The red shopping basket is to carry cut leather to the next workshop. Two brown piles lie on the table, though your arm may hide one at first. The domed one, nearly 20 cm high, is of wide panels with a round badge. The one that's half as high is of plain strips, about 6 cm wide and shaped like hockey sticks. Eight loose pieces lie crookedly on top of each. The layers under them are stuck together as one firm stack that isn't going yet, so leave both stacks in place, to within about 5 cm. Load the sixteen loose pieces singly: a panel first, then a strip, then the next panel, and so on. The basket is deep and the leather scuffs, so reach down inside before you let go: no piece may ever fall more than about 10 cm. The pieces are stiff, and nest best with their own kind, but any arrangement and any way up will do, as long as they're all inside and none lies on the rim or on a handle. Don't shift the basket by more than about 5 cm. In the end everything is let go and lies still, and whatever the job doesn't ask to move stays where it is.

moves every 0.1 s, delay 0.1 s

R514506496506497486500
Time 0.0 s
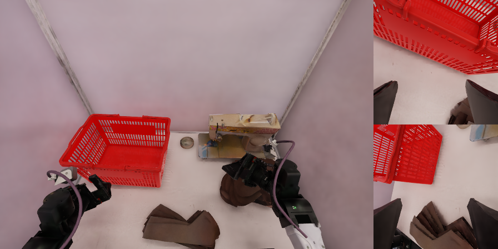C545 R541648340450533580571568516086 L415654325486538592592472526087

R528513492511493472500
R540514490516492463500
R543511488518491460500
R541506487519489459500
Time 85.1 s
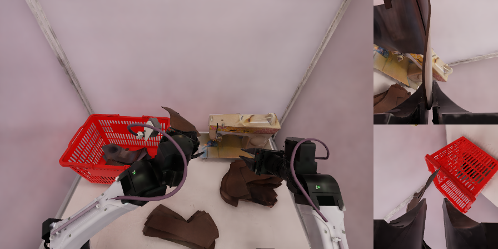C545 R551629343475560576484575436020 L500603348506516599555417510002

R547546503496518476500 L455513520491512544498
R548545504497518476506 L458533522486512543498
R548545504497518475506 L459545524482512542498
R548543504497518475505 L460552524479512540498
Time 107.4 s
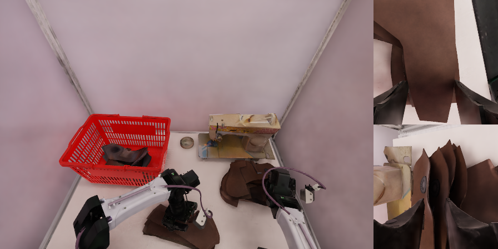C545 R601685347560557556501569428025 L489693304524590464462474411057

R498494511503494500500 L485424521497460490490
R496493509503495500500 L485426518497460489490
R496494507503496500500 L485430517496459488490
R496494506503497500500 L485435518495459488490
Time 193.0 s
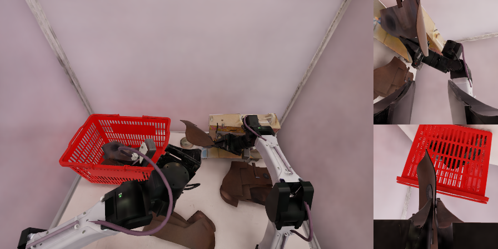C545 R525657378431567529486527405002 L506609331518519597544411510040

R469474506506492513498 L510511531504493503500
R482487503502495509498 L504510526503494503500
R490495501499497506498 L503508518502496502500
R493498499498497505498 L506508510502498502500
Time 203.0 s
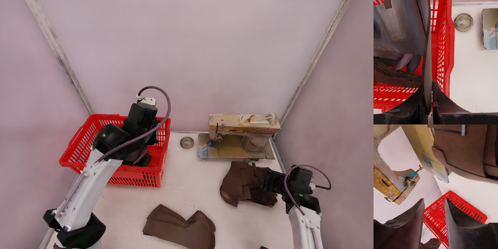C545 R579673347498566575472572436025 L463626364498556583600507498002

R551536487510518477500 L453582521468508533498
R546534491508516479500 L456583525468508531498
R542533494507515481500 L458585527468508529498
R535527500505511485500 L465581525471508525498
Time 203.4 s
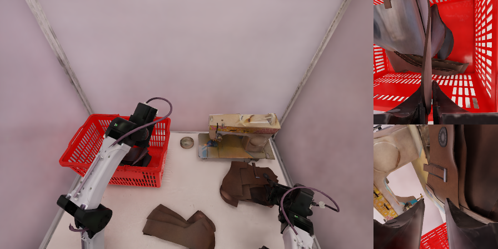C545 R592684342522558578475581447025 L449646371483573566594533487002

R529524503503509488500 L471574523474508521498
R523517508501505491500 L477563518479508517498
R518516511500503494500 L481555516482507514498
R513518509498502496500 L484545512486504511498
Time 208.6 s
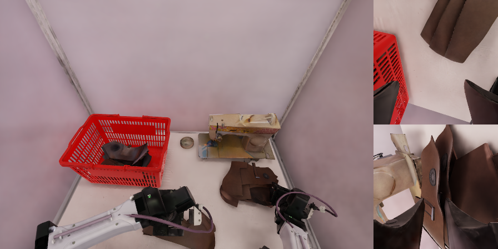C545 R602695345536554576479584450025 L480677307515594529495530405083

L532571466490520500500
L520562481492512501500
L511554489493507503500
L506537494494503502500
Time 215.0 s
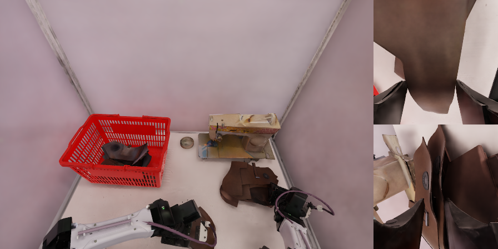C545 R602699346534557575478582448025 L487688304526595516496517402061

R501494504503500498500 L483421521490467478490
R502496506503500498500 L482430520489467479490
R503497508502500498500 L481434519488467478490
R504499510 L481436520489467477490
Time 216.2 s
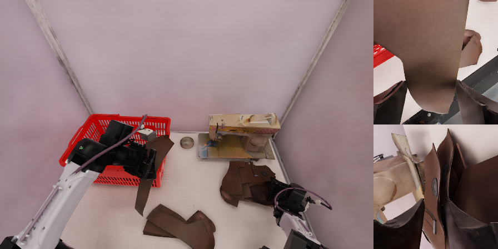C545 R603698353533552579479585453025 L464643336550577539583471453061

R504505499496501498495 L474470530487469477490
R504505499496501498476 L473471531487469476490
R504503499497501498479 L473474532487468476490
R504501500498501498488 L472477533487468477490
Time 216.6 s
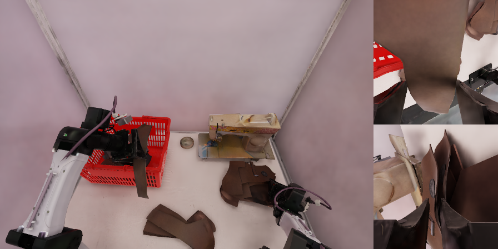C545 R603699353534553578478585451007 L453637349548574548586450490061

R504499500 L471480534487468477490
R504499500 L468484535488467478490
R504499500 L466488536488467479490
R503493498 L461498538488466482490
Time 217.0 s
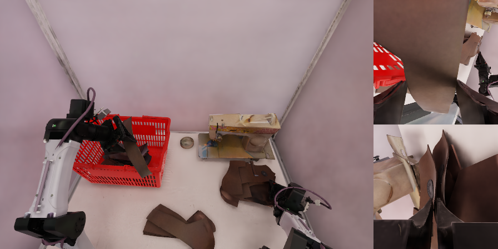C545 R603700353533554577478584450002 L439635363542572555569435532061

R502487496 L458506541488465485490
R501481494 L455528536484467493490
R499475493 L452544533482469501490
R499478497 L457560520477475509490
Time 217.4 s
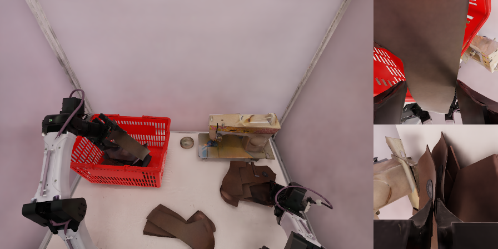C545 R604698351535556575479583448002 L426642373532577555549437560061

R497483500503499501499 L462571507474480514490
R497490502503499502499 L474575492471485516490
R496492502504499503499 L483578482468489516490
R497489504505499502499 L492570479471492514490
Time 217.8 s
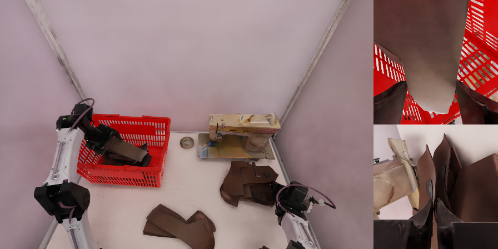C545 R604696350537557573480582446002 L415665377514592536539461583061

R497487505506499502499 L498560480475495512490
R496488505506498502499 L502543482481497509490
R497488505506499502499 L501527486487498508490
R497490504505499502499 L501513490492499506490
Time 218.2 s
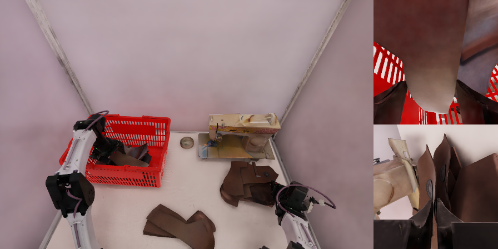C545 R604696350537556574480582447001 L414683372504599513537486592061

R497493504504499502499 L501506491495500504490
R499494503 L502502493496501503490
R500496503 L503501493497501502490
R501498502 L503500494497501502490
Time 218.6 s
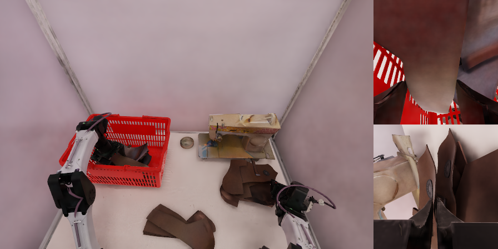C545 R603694351535555576479584449001 L414686371501599510536490593061

L504500494497501502490
L504499495498501501490
L503499496
R500502499 L501499498
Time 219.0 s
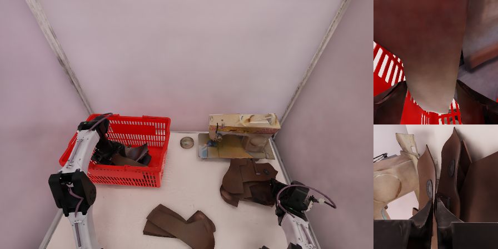C545 R603693351535553577479585451001 L414686371500600509537492593061

R500503499 L499499498
R500502499
R500503499
R500503499
R500502499
R500502499
R500502499
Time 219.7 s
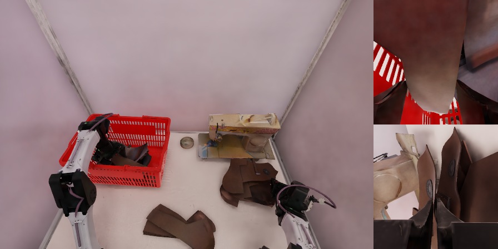C545 R603693351535553577479585451001 L415686370500600508537493593061

R500502499 L500498500
R500502499 L500498501
R500502499 L500498501
R500502499 L501498501
R500502499 L501498501
R500502499 L500498501
R500502499 L500498500
R500502499 L500498501
R500502499 L501498501
L500498501500501500514
L500498501500500500510
L500498501501500500509
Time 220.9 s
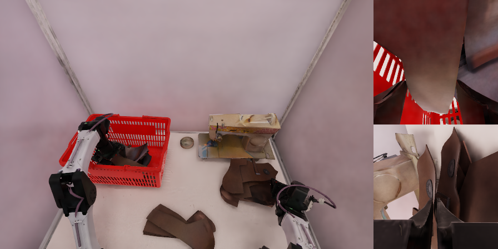C545 R603693351535554577479584450001 L415686370500600508537493593067

L500499502
hold
hold
R492494500496499506499 L500484500503500501500
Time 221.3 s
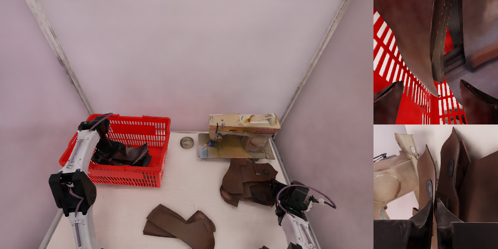C545 R603693351535554577479584450001 L415686370500600508537493593072

R484487501492498514499 L500469500506500501500
R476476504491497518499 L508456507512500502500
R470468506492495521499 L515450512517500503500
R456469505489492524499 L531443513522500504500
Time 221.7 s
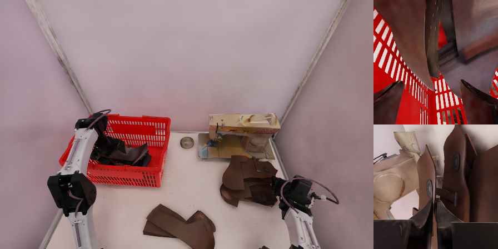C545 R601685354528560574472579446001 L416678372499599516537486592072

R447470503486489527499 L544437514526500505500
R440470504485487529499 L555432509530500505500
R437470503484486530499 L559429504533499505500
R434474500483486531499 L560433494533498504468
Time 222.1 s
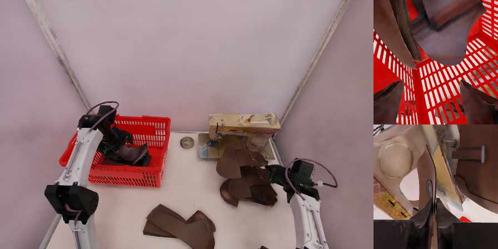C545 R590673358509569572464570438001 L430663372497594535542470585072

R433476499483486530499 L560438487532497503468
R431477497483487530499 L559444484532496502477
R431477497484487530499 L558447483532496501500
R431476497484487530499 L557449481533495499500
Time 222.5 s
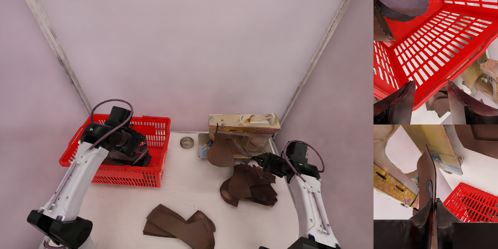C545 R573663362482575563459553426001 L452644363498580560548448571040

R431475498484486530499 L557448479535495498500
R431474500484485529499 L557447476536495496500
R430473501485485529499 L557446475538495494500
R430473505487484527499 L556445473538495492500
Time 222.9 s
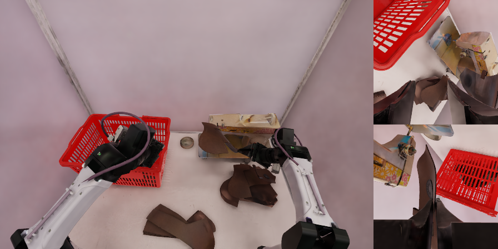C545 R555655366457574551460535415001 L474631350503560580551430550040

R431473508490484526499 L556445472537494490500
R430477516498480521499 L560446471535495488500
R430482522505477517499 L563449470532496487500
R434491521510477512499 L551465486524496490500
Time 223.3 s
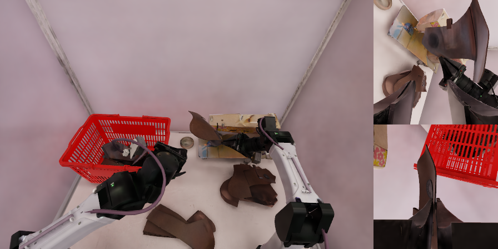C545 R536649372436566538470524408001 L495617335513531594547415522040

R440496518513478509499 L541482503516496494500
R456497509512483506499 L523500522509494499500
R468494504511487505499 L511508529505493502500
R481491500508491504499 L504508524503494502500
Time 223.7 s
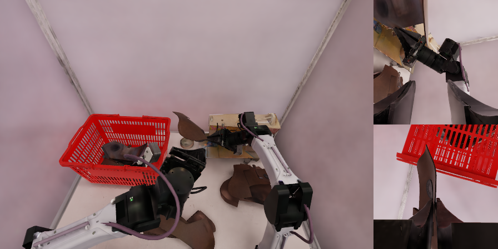C545 R520652379426560530485530406001 L507610333514515598541409508040

R487490497506493504499 L501506517502496501500
R490491496504494504499 L504506510501498501500
R490492495503495504499 L505507507
R490493495502495503499 L505508507
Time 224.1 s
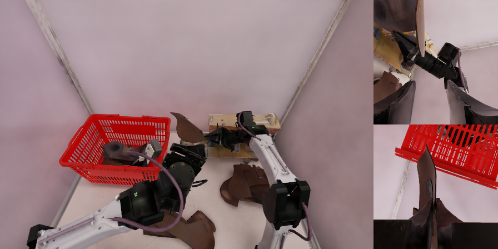C545 R519651380425558531487533407001 L506610336512514598540409508040

R491494494501495503499 L505508507
R492495494501496503499 L504508507
R494497496500497502499 L504508505
R497498497 L502505503
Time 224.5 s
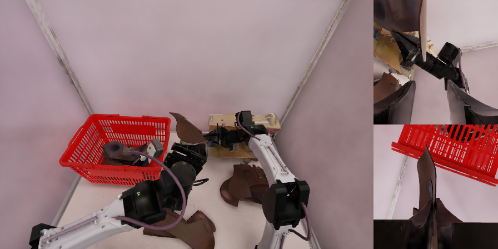C545 R517650379423556530489534407001 L507611337511513598541409508040

hold
hold
L498499500
hold
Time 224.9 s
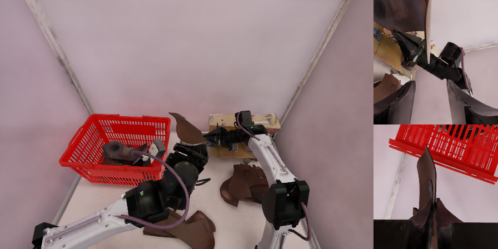C545 R516649379422555529490534407001 L508612338511513598542410508040

hold
L499501513501499501500
L499503526501498501500
L500504534501498502500
L505506533
L509503523501502501500
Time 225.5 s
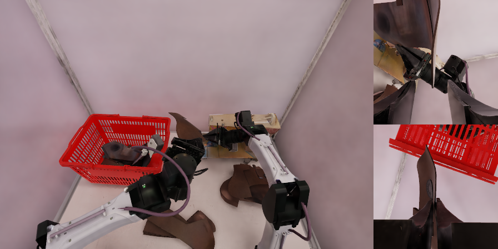C545 R516649379422555529490534407001 L505614346504513599543410510040

L509495515501503499500
L508488506502504497500
L507487502502504497500
L506488499502504497500
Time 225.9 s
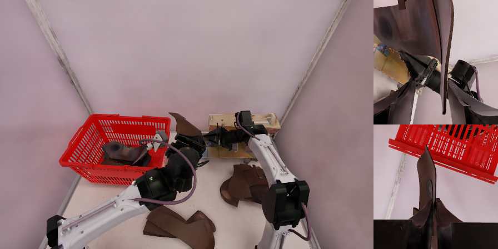C545 R516649379422555529490534406001 L506617351504514599546412510040

L505489498501503497500
L505489498501503497500
L504490498501503497490
L504491499501502498490
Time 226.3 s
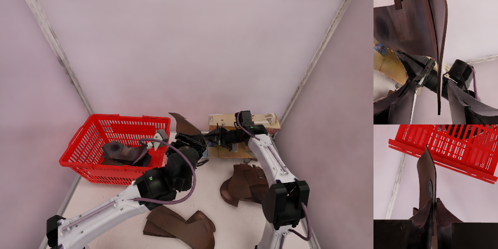C545 R516649379422555529490534406001 L507615351505513599545411509037

L503495499500502499492
L502497500
hold
L501504500
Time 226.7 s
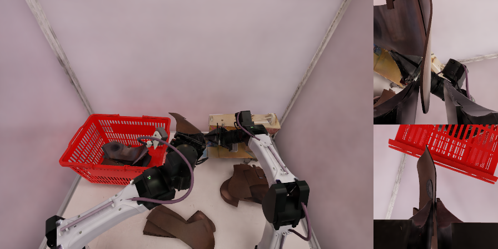C545 R516649379422555529490534406001 L507613351507512599543410508030

L500504500500500501470
L500504500500499501470
L499503500500499501481
L501502500
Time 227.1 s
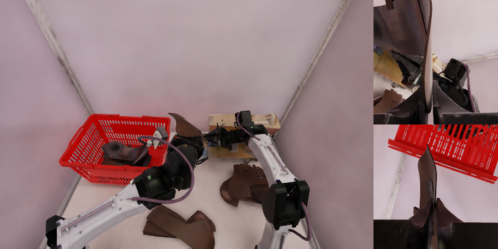C545 R516649379422555528490533406001 L507613351507512599545411508002

L501502500
L501502499
L501502499
L501502499
L501502500
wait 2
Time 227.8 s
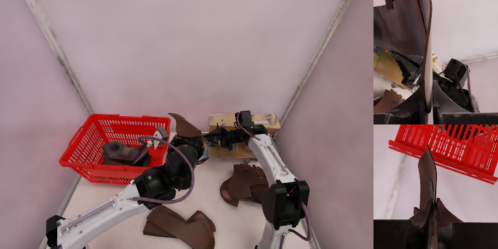C545 R517649379422556529490534406001 L507614351507512599544411508002

hold
hold
R500499501501500501519
R500499501501500501519
R500500500501500501516
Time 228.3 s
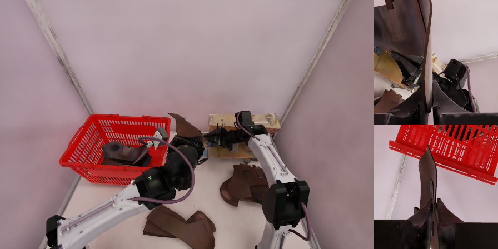C545 R517649379422556529489534407010 L507614351506512599544410508002

R500501499
R500501498 L500498499
R500502497 L500498499
R500502497
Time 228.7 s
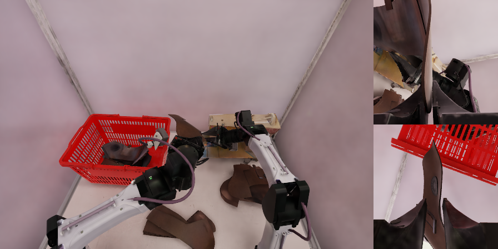C545 R516649380422555530489536407019 L507614351506512599543410508002

R513495490497499500500 L499498500500501501498
R525485483497498499500 L499499500
R548484478501502493500 L494492501501505514498
R567483476507507487500 L489484502502509527498
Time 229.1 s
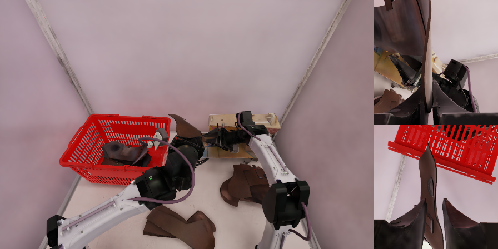C545 R519649378422556528490533406019 L507615351506512599544411508002

R575495471511512481500 L475474506502511536498
R574508466512515476500 L462467510503511540498
R568525465511516473500 L451481512499511543498
R566535471511518471500 L447500512494511546498
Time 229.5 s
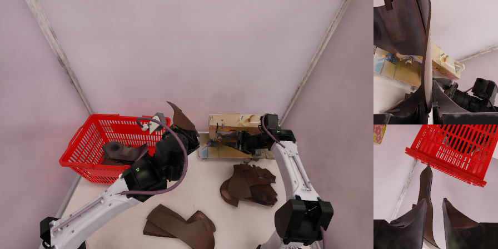C545 R540647369435563543483542411019 L501606354511512599567426501002

R566540478512519469500 L445520510488510546498
R567540481513520468500 L443531509484510545498
R567537484514520467506 L445544509480509543498
R568536484514520467506 L445552510477509541498
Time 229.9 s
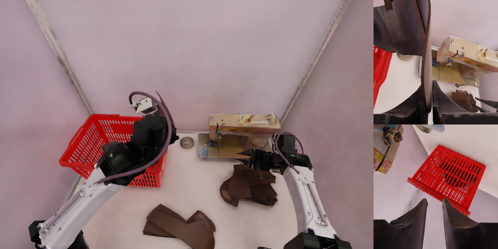C545 R559661357464573558478554419020 L481610360510527596593463501002

R567534485514521467505 L446558511474509539498
R567534486514521467500 L447559510473509537498
R566532488513521468500 L447559510472509535498
R566530489513521468500 L448559510472508534498
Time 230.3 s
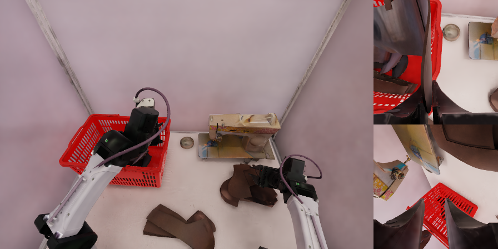C545 R572673349490572568479566428025 L467625365501550587600495502002

R564528492513521468500 L449559512471509532498
R562527494513521469500 L450558515472509531498
R557526498512519471500 L453561519472509529498
R554524501511518474500 L455562521473510528498
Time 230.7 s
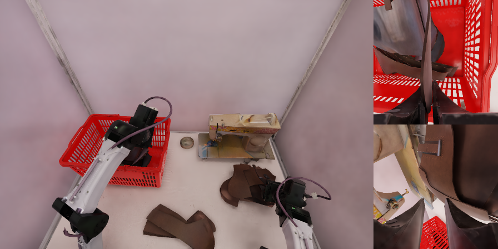C545 R586687343518565573483576437025 L452645370486571569596526493002

R546520506508515479500 L464558522476510524498
R539515510506512482500 L471553522479510521498
R532507515505509486500 L478542519484509516498
R528503516504506489500 L482533517488507514498
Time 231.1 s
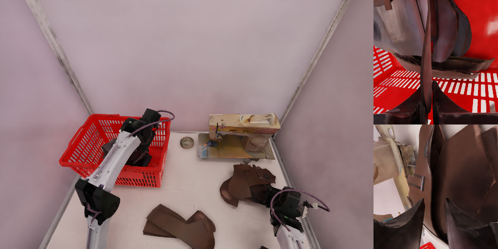C545 R594698343534559573487580441025 L443667378473583549587543475002

R524500514502505491500 L483522512492505511498
R521501511501504493500 L485515511495503509498
R518499507500504493500 L486504506498501507498
R516496504501504494500 L488497505500499505498
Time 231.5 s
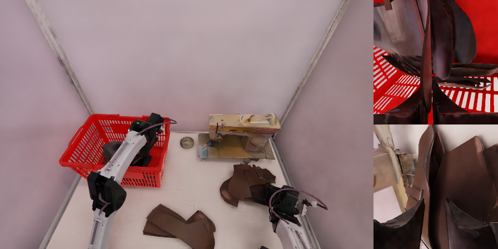C545 R597701346536558573488580442025 L441678381470586541581546463002

R514493503501504494500 L489493503502498504498
R514494502501504494500 L489491503503498504498
R513495502500504494500 L488493501502498504498
R513495502500504494500 L488493501502498504498
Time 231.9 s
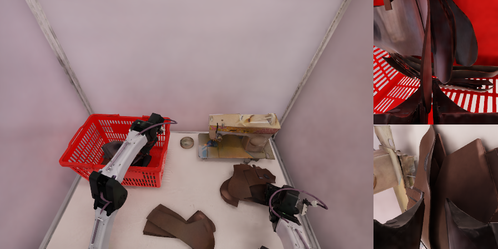C545 R598701347537557573489581443025 L440678382469585541579547462002

R512496501500504495500 L490494500501498503498
R510496501500503496500 L493494500
R507496501500502497500 L497495499
R503496502 L499496499
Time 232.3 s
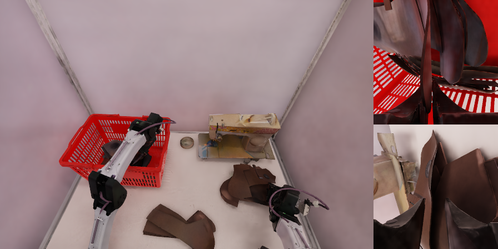C545 R601701347542556572490581442025 L438677382466584542579550464002

R501496502 L501497499
R499497502 L501497499
R498499501 L501498500
R498501500
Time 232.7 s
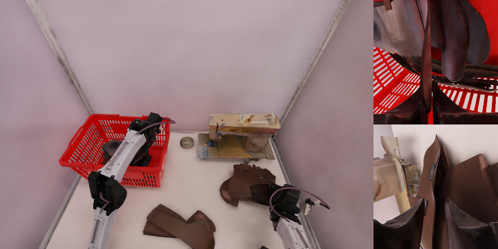C545 R602700347543555571491581443025 L437677382465584542579550464002

R498501500
R498501500
R498501500
hold
L501500500500500499518
L501500500500500499518
L501500500500500499516
